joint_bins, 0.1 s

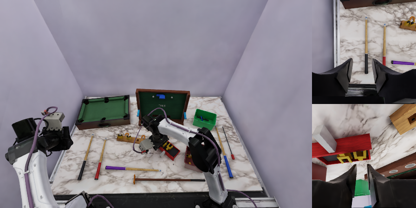R joints 43 121 96 -63 8 -84, 336 -63 54, 11 -7 -99, 79 61 5, 25. L joints 35 61 66 -55 24 25, 240 410 223, 70 2 -71, 3 -100 0, 41. Camera -96 -5 840, 68 -2 -73, -2 -100 1

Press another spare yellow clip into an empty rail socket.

128 129 128 128 128 128 96 128 128 128 128 128 128 119
